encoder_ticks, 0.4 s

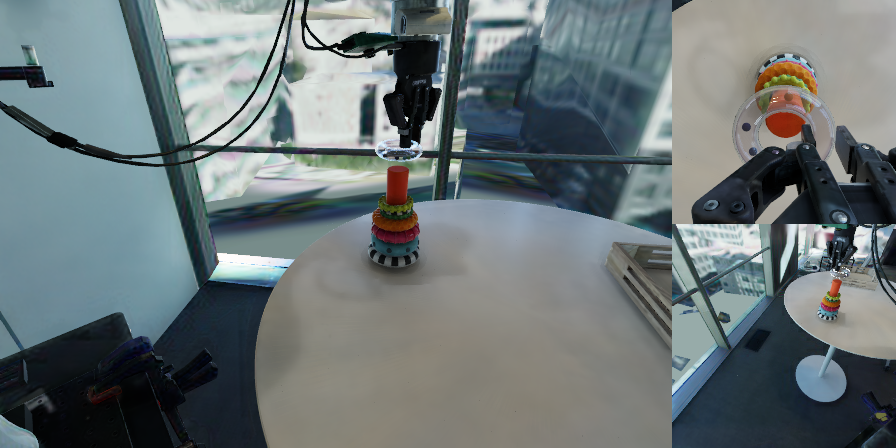R joints 4 32 -3 -78 2 108 88, 713 13 240, -1 0 -100, 100 8 -1, 22. Camera 204 -418 428, 53 70 -48, 78 -62 -3
2090,2413,2011,1165,2071,3282,3044,22

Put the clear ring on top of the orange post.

2088,2415,2012,1128,2074,3330,3039,0
